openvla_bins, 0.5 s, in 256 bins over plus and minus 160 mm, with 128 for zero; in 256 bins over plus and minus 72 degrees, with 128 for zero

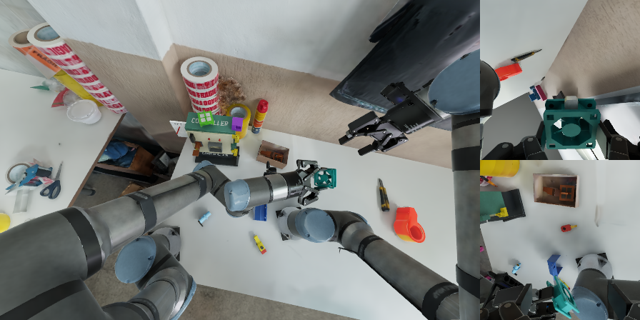R 338 -37 441, -44 48 76, 89 36 29, 87. L 272 59 466, 94 -10 33, -7 -99 -10, 60. Camera 762, 7 -38 -92

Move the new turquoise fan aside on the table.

129 177 144 80 86 171 253 128 128 128 128 128 128 60
